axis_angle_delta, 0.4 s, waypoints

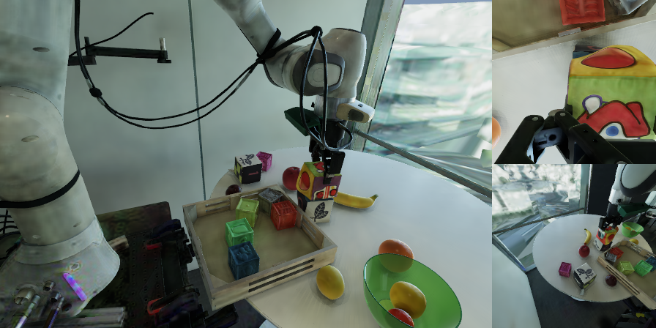R 595 7 141, 0 0 -100, 21 98 0, 71. Camera 189 -450 480, 33 81 -48, 93 -36 2

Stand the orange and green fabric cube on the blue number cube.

position: -0.2 0.1 0.1; gripper: 3.1
